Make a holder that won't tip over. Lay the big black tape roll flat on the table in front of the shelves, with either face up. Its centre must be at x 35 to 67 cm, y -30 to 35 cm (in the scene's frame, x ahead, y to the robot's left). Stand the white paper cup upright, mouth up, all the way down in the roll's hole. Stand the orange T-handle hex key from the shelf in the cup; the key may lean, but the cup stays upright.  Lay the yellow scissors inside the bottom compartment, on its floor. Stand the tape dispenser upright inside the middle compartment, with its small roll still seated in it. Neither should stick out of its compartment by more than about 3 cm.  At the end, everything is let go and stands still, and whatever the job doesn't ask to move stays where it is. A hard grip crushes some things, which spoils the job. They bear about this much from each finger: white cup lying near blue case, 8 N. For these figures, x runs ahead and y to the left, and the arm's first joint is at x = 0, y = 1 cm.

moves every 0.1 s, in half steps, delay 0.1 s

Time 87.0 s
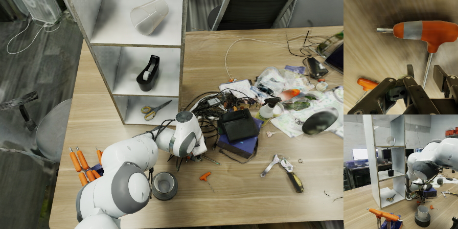C563 R537785338529594482546502589035e460655272

R513518513504498498465
R513518513504498498465
R511518512504498498468
R509516508503498499479
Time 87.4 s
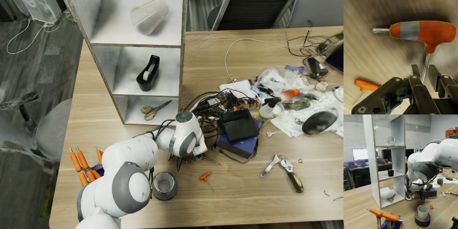C563 R538786339530594483545501589011e460656273

R503510507503500499489
R501506503
R499506502
R499506502
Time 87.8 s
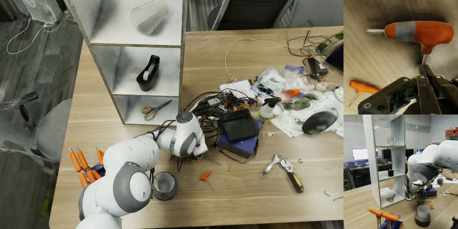C563 R539787339530594484545500589004e461657273

R499506502
R499506502
R498506499
R498506499
R498506499
R498506499
R498506499
R498506499
R498506499
R498506499
R498506499
R498506499
R498506499
R498506499
R498506499
R498506499
R498506499
R498492499
R498480499
R495448497501498503496
R492414494
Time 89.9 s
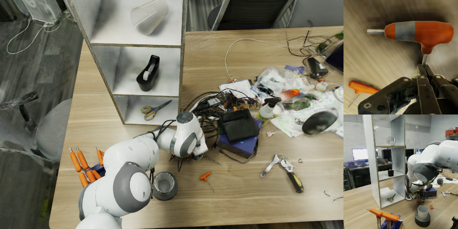C563 R539787340530594485545500589004e461655273

R468378479505498518496
R441354456508500532496
R409342428510500550496
R388336409512500561496
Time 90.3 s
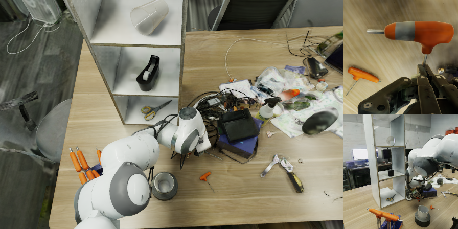C563 R538772342524597491543498590004e462644269

R372338393515498568496
R360342388516496570496
R354348384517494572496
R351352385519494573496
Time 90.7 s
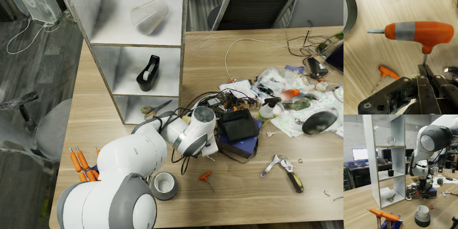C563 R525752333497600500542502591004e467619257

R351360385522494572496
R351366385523494570496
R347394380525494571496
R342422376527492571496
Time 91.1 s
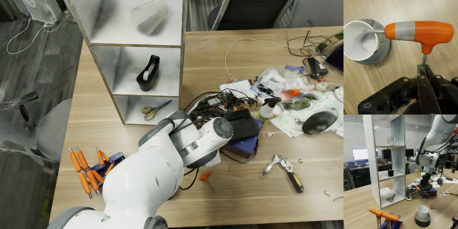C563 R509734323467594511538503592004e476601240

R344458377527492568496
R349482381526494563496
R374494400520494549496
R400494419513496538496
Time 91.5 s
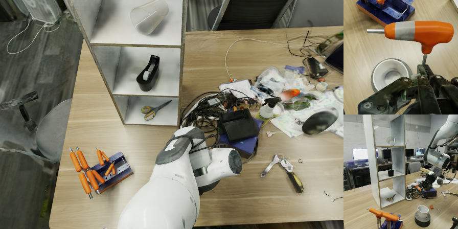C563 R492732311442578523536499593004e482594229

R430490442507496526496
R448484459502498518496
R459482468500498514496
R464480471499498512496
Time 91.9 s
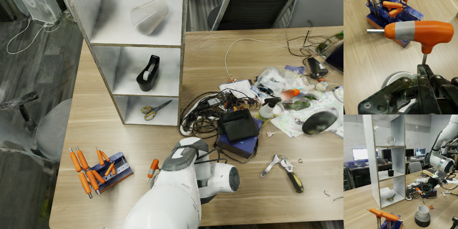C563 R487733307437573525535498594004e483594227

R465482470499498512496
R468482469498500511496
R473486472499500509496
R480488480498500506496
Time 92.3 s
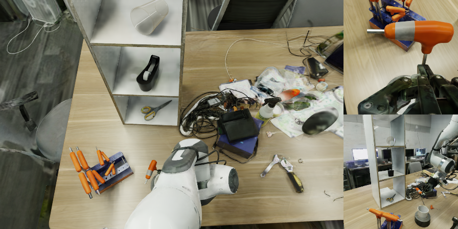C563 R484731305434571525534499594004e484593226

R489492488
R496496495
hold
R506504499
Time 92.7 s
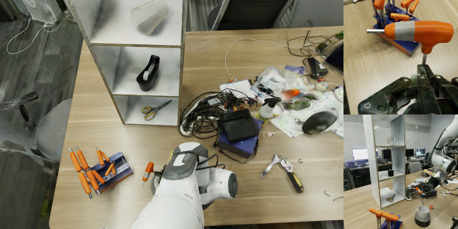C563 R482729303433569525534499594004e485592223

R506506499
R506506499
R504506501
R506504502
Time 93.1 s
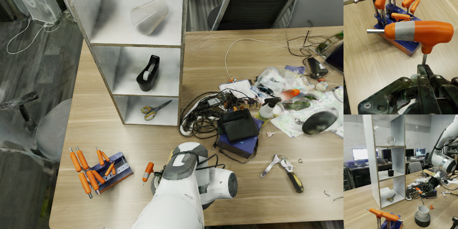C563 R482730303433570524534500594004e485592223

R505504503
R505504503
R504504505
R504504505
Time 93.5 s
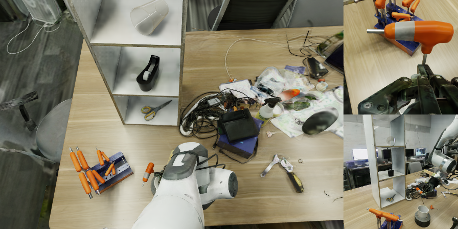C563 R483730303433570524534500594004e485592223

R502504504
R501504503
R501502503
hold
hold
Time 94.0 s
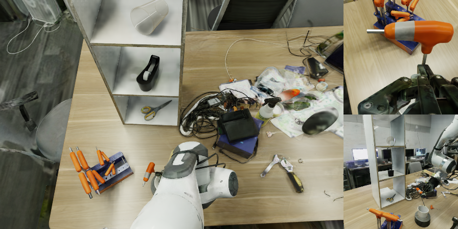C563 R483730303433571524534500594004e484592224

hold
R496498499
R496498499
R496506499
R497514501
R500538500
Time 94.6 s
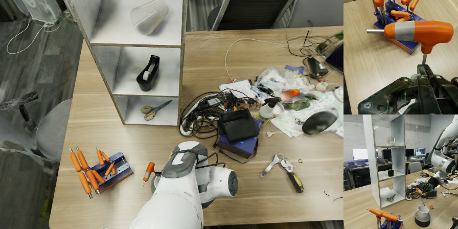C563 R483731303433571523534501594004e484593225

R501558503
R503576507
R504590508
R506598509
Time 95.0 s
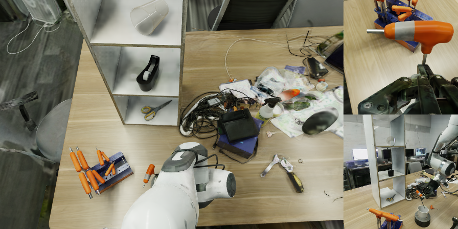C563 R483738302433571523535503594004e481596232

R508600510
R512594510
R512588510507500500496
R512576510507500500496
